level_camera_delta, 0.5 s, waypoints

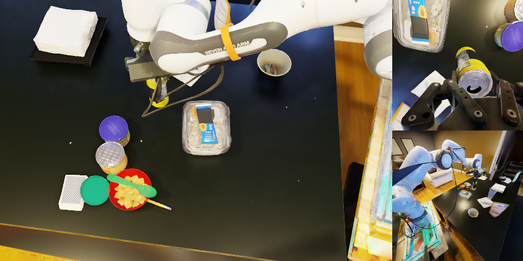R -106 796 572, -1 100 6, -98 0 -20, 58. Camera 1011, 1 89 46, 100 -1 0

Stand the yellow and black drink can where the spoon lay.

R715479435500536499501
